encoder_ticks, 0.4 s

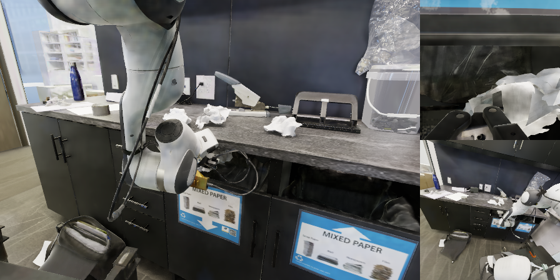R joints -5 72 0 -98 -2 221 4, 734 -61 -127, 77 -5 -63, 12 99 7, 46. Camera 34 -242 223, 92 21 -32, 23 -97 1
1986,2863,2046,936,2031,4568,2094,46

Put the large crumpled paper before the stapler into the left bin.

1972,3010,2044,1165,2000,4577,2094,6
